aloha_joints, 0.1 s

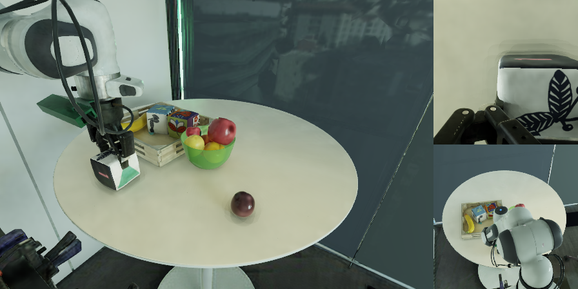R joints 0 2 9 -151 -1 153 9, 426 63 57, 0 0 -100, -2 100 0, 69. Camera 156 -412 387, 73 48 -49, 56 -83 3
[-0.008, 0.031, 0.152, -2.635, -0.012, 2.664, 0.163, 0.78]

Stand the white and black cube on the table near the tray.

[-0.007, 0.034, 0.154, -2.631, -0.003, 2.660, 0.161, 0.32]
